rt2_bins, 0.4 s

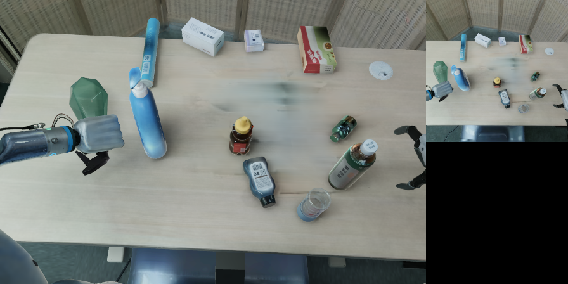R 339 -358 195, 26 62 -74, 93 6 37, 102, tips -50 64 131, -57 155 130, -60 81 85, -71 68 75, -75 71 47. L 371 331 95, 11 31 -95, 48 -85 -22, 29, tips -11 93 117, 4 120 138, 8 93 80, 28 73 79, 50 83 86. Camera 13 23 848, 46 3 -89, 7 -100 0

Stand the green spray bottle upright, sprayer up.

0 128 128 128 128 128 128 0 128 128 128 128 128 128 128 128 128 128 128 128 128 128 128 118 122 169 105 174 134 255 128 128 128 128 128 128 128 128 128 128 128 128 128 128 128
